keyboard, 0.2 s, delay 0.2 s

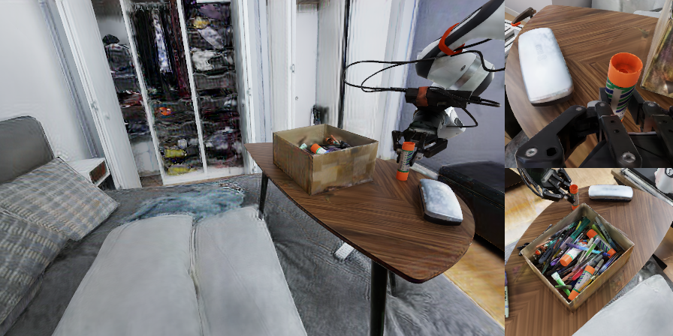R 395 260 610, -63 49 -60, -69 -2 72, 25. Camera 315, -2 40 92, 100 4 0

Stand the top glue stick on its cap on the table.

> d1 f2 z41
